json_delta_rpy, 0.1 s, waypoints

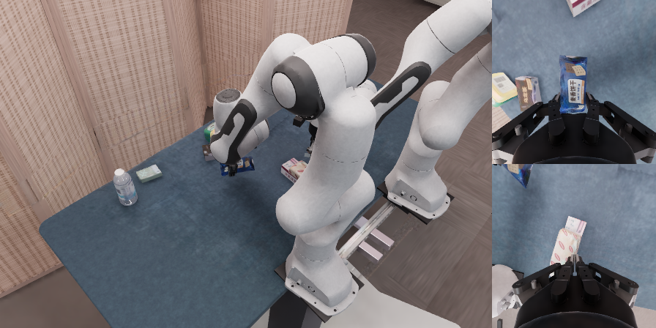R 238 -6 136, 3 1 -100, 32 -95 0, 3. L 414 218 87, 8 -6 -99, -89 45 -10, 47. Camera -314 776 1078, 52 -45 -73, -65 -76 1

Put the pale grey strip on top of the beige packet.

{"right": {"position": {"x": -13.6, "y": 27.3, "z": -30.0}, "rotation": {"roll": -0.4, "pitch": 1.5, "yaw": -3.4}, "grip": 0.00}, "left": {"position": {"x": -7.5, "y": -1.7, "z": 4.3}, "rotation": {"roll": 0.5, "pitch": -0.3, "yaw": 0.7}}}
